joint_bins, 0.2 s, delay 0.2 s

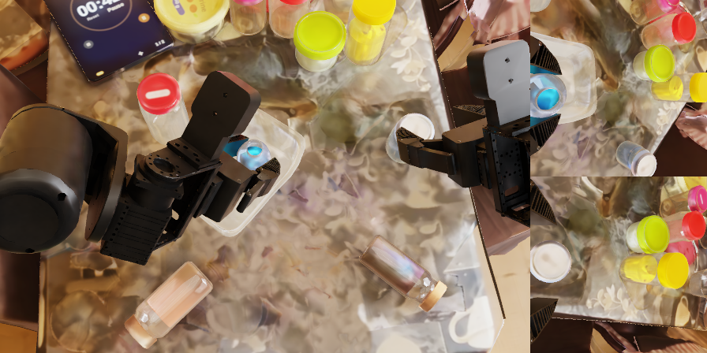R joints -7 -45 -1 -132 -107 73 -61, 415 -227 117, 62 16 -77, 26 -97 1, 73. L joints -59 46 -66 -127 107 53 51, 396 5 119, 46 -46 -77, -70 -71 0, 41. Camera 146 18 746, 33 -4 -94, -11 -99 0

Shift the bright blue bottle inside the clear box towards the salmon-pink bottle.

130 127 137 131 154 120 148 199 131 126 126 128 123 126 127 0
